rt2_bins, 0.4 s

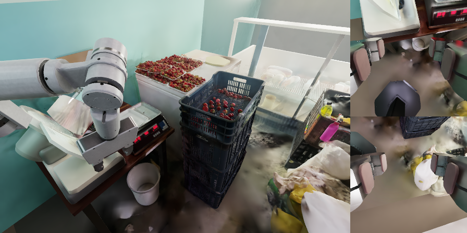R 265 -515 530, 31 0 -95, 60 -78 20, 101. L 478 254 327, 37 29 -88, 62 -79 1, 102. Base. Camera 60 0 874, 78 1 -62, 1 -100 -1

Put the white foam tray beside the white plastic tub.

0 128 128 128 128 128 128 0 128 128 128 128 128 128 0 140 128 128
